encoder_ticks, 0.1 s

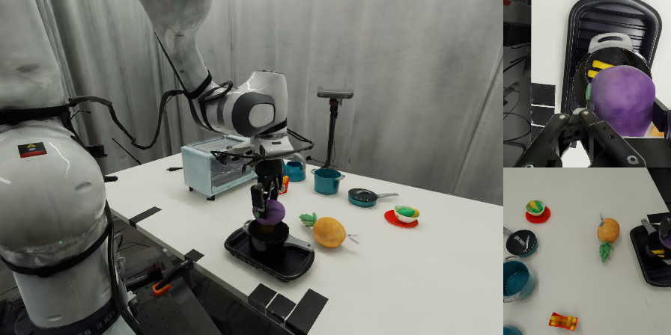R joints 5 -4 1 -152 0 149 75, 423 46 150, 1 0 -100, 93 36 1, 60. Camera 29 -383 494, 58 73 -36, 78 -62 -1
2108,2001,2059,317,2047,3744,2904,60

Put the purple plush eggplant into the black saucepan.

2108,2025,2059,319,2047,3763,2902,20
